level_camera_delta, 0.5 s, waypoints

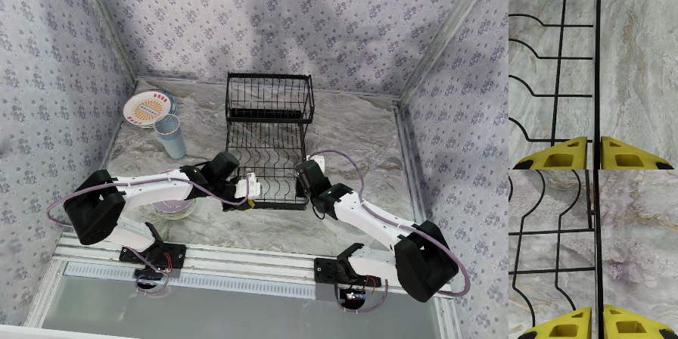R 186 865 444, -1 76 65, 100 5 -4, 4. L 1 861 366, 69 72 -5, -3 -4 -100, 4. Camera 947, 1 87 49, 100 -1 0

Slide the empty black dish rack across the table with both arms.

R533483585508504494496 L530490590505506499496
